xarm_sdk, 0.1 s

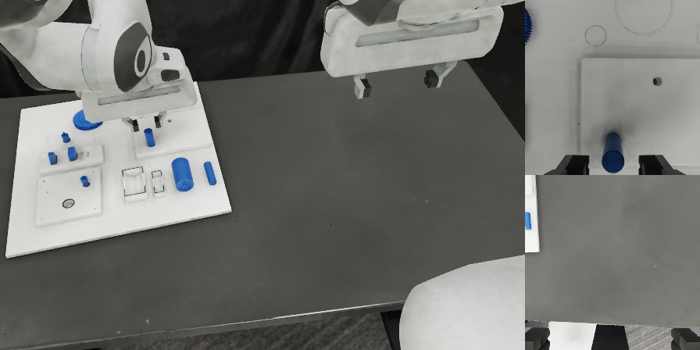R 334 -242 320, 1 -2 -100, 2 -100 2, 78. L 594 110 74, 1 0 -100, 9 -100 0, 32. Camera -122 5 700, 66 -11 -75, -17 -99 0
right.set_servo_cartesian([333.6, -242.2, 320.3, 178.9, -0.7, 1.3])
right.set_gripper_position(850)
left.set_servo_cartesian([593.7, 110.3, 74.0, -179.9, -0.5, 5.2])
left.set_gripper_position(349)

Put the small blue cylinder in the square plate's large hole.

left.set_servo_cartesian([593.8, 110.7, 63.1, -179.9, -0.3, 5.0])
left.set_gripper_position(353)
